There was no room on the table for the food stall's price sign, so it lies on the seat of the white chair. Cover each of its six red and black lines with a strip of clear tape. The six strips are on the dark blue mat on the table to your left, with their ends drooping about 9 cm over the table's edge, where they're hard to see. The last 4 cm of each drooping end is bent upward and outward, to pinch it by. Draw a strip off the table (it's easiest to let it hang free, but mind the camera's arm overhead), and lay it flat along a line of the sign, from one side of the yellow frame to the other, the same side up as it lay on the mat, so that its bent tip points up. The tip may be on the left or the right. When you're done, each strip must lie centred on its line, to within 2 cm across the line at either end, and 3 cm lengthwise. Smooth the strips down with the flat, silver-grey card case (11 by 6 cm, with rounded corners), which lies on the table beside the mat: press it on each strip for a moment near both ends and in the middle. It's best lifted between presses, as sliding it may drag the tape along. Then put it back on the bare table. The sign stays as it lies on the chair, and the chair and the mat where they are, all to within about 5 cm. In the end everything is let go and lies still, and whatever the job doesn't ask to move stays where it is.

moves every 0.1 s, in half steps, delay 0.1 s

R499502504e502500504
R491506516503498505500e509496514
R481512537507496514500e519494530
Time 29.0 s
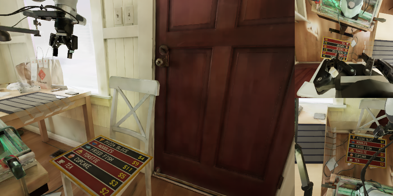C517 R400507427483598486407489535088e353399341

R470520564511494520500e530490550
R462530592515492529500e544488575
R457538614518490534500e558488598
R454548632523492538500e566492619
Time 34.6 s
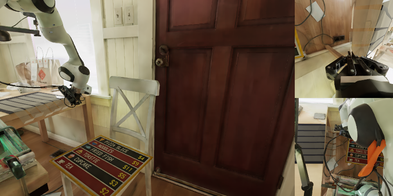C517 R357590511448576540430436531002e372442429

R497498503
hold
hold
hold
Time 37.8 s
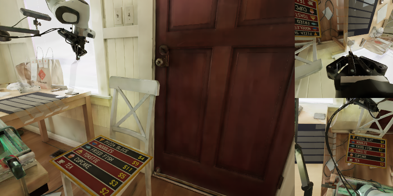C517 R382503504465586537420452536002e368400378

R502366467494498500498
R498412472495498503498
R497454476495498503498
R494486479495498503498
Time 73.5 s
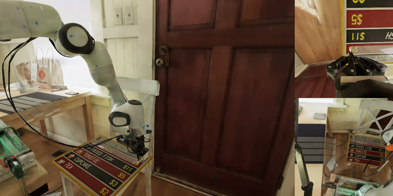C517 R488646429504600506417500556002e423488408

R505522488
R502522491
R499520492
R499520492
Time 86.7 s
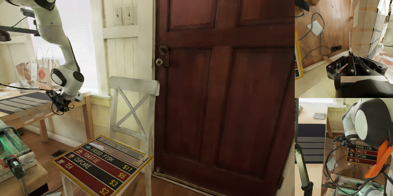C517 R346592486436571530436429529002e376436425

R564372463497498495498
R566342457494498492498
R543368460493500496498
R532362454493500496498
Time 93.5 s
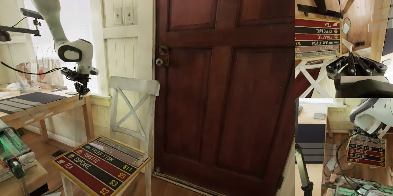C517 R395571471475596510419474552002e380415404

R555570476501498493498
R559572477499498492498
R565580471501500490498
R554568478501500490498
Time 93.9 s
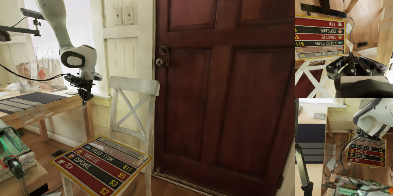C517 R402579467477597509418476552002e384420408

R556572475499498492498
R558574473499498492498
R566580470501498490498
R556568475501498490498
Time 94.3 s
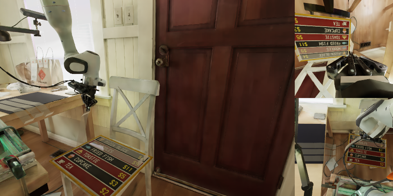C517 R409587463478597508418478552002e389425411

R556572472499498492498
R557576470499498492498
R566582467499498489498
R555570473501498490498
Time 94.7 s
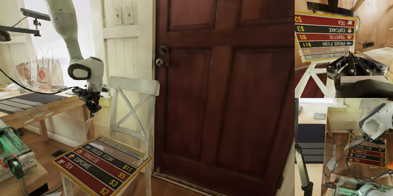C517 R416595458480598507417480552002e394431414

R556572469498498490498
R557576468498498490498
R564582466499498489498
R555570471499498489498
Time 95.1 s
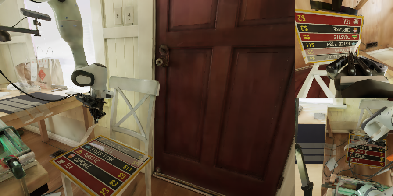C517 R422603454482598505417482553002e399438415

R557572465498498490498
R560576465498498490498
R565582461496498489498
R556570466498498490498
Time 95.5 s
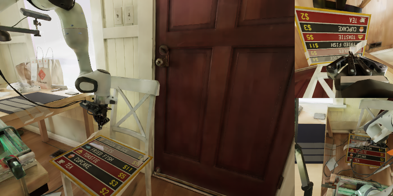C517 R429611450484599505417484553002e404445416

R558574463496496489498
R561576460498496487498
R568582456498496487498
R557570462496496489498
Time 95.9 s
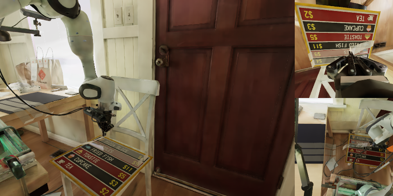C517 R436620445486599504417486554002e409452417

R560574459496496489498
R562576459496494489498
R566584454495494488498
R555570461496494489498
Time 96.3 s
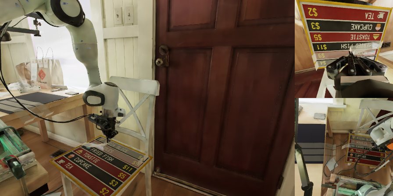C517 R443628441488599503417488554002e413460416

R558574458495494488498
R562576456495494488498
R569580451495494488498
R557566459496494489498
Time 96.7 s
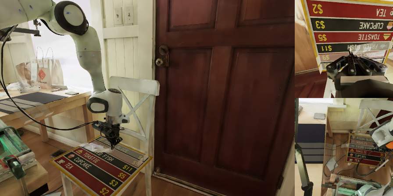C517 R450636436490600502417491555002e416468415

R562564453496492489498
R569560448495492488498
R574556445495492488498
R581550440494492489498
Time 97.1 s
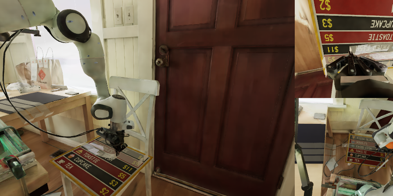C517 R458642431493600501417494555002e419476413

R582542439494492489498
R577534442495494490498
R566528449497494495498
R555524455497494497498
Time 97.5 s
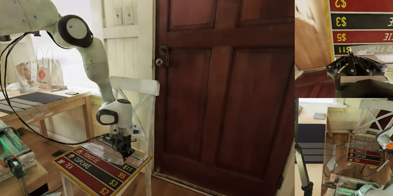C517 R470645423497600499417498555002e422481411

R545522460496494499498
R536522465496494499498
R528520471496494499498
R518520476497494497498
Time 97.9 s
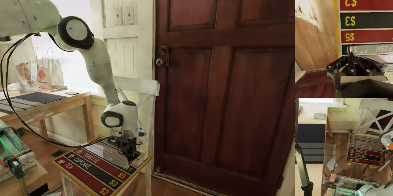C517 R476646420497600499417498556002e424483408

R515520476497494497498
R514518475496494499498
R515518473496494499498
R518518473496494499498
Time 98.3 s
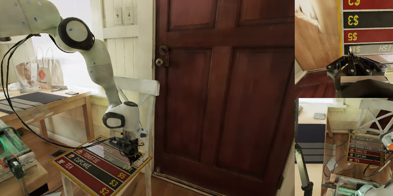C517 R478647419498600499418499557002e424484407

R517518475496496499498
R511516478497494500498
R507516480497494500498
R502516483496494499498
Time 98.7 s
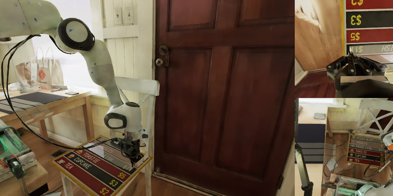C517 R480647417498600499418499557002e425485407

R500516484496494499498
R500516484496492499498
R500514484496492499498
R499512486496494499498
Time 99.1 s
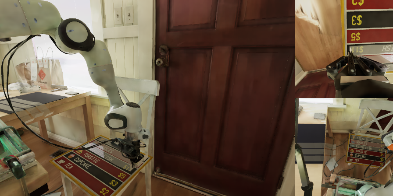C517 R480648416498600498417499556002e425486406

R499508492
R500504497
hold
hold
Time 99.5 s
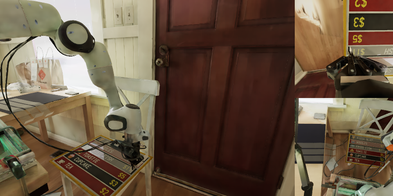C517 R480649415498600497416500555002e424487407

hold
hold
hold
R500496500503502500538
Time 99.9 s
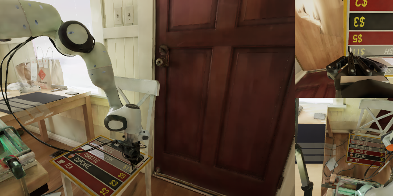C517 R480649415498600497416501554002e424487407

R500494500503502500538
R500476500503502500536
R499458502503502500526
R491426508503502500517
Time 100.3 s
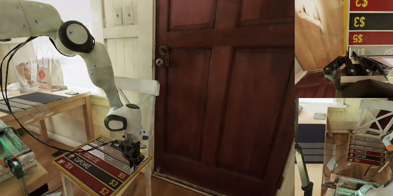C517 R481648416499600497416501554032e424485407

R482400511502500501508
R468392515
R456392517
R458420509
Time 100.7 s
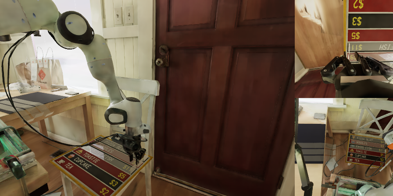C517 R481638419499600498416500555040e423477408

R462446498
R472468489
R479480487
R486484488
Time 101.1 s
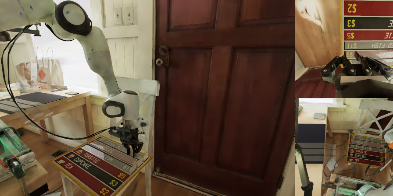C517 R478633419498600498416500554040e422471410

R488484492
R493484496
R494486500
R499490502
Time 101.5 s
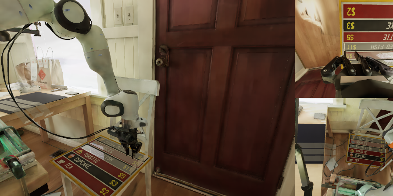C517 R477631418498600497416499555040e422469410

R499496502
hold
R502504501
R503506500
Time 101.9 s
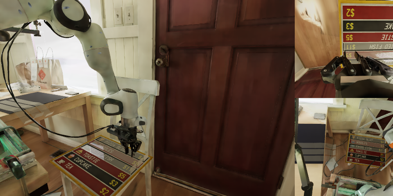C517 R476630418497600497416499554040e421468410

R504504501
R504504501
R503506500
R502506501
R502506501
R502506501
R502506501
R502506501
R502504501
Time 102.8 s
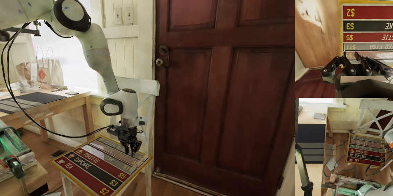C517 R476630418498600497416500554040e421468410

R503504503
R503502503
R505502504
R503502503
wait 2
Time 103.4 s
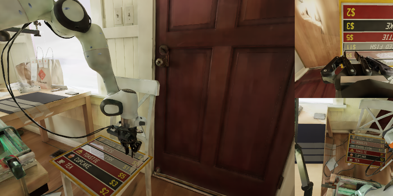C517 R476631418498600497416500554040e421468410

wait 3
R485496508500500503500e496494505
R446490532504500511500e484480512
R384480563510498525500e468460525
R308462598516496540500e446436538
R238434625521492555500e424406548
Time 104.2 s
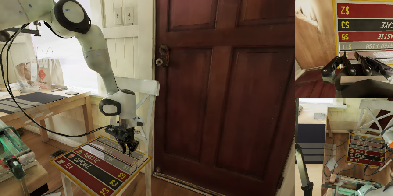C517 R465632426490599502417490554040e418467413

R292432592516494543500e437414536
R260406596520492547500e426398531
R221384599527490555500e417386523
R279398568520492544500e438404510
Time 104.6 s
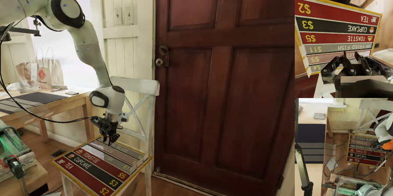C517 R429625446466593513420464549040e408459420

R253378571524490545500e425396507
R231360571530490550500e416392502
R292382544524492539500e436412495
R290374537524492537500e428410491
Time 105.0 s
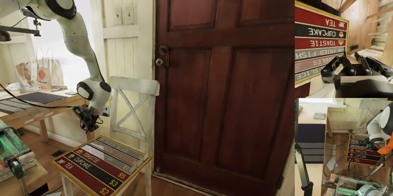C517 R391611460445580523429441538040e398448422

R301370531525494538500e431412485
R310372526527496536500e436418482
R359394510519496527500e450430481
R419424496511496515500e469448481
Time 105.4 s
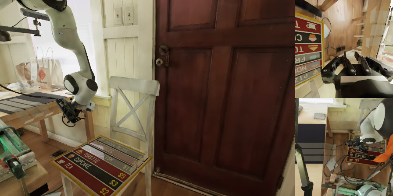C517 R364598467432567531439426528040e389441423

R464448490505498510500
R488462487502500507500
R495468488502502507500
R495472488500502506500
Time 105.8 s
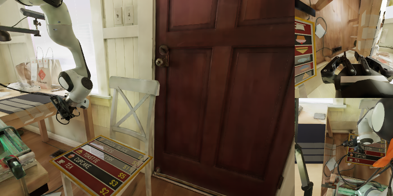C517 R360595467431565531440424526040e387437422

R495472488
R498476490
R498480493
R498488496
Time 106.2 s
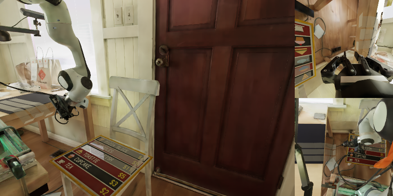C517 R359592466430564532442423526040e387436421

R500496497
hold
R500504500
R499506502
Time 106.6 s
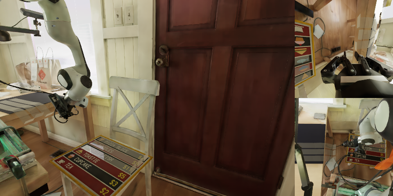C517 R359591465430564532442423526040e386434420

R499506502
R499506502
R499506502
R499506502
R499506502
R499506502
R499506502
R500506503
R500504503
R500504503
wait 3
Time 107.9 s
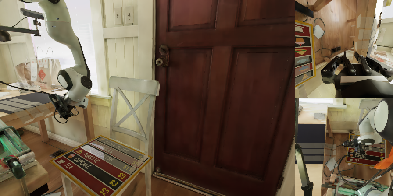C517 R359591466430564532442423527040e386435421

hold
R472494508503498500500
R444488515
R446488514
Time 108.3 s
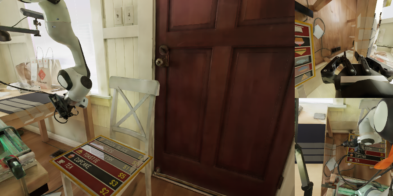C517 R357591467429563532443422526040e385435421

R437492517504498495500
R443496517505500494500
R457498513505502491500
R467508511505500491500
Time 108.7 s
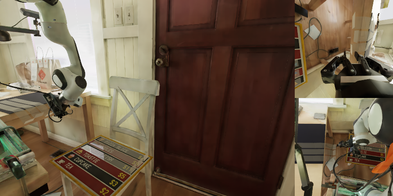C517 R346590470428562531443421524040e382435422

R475514510504500493500
R481520510504502493500
R485522511504502493500
R488524508504502493500
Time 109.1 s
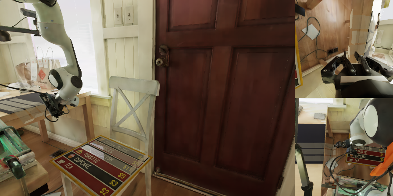C517 R342591471428562532443421524040e380436424

R491524508502500494500
R491524508502500494500
R492522509502500494500
R493520508504502493500
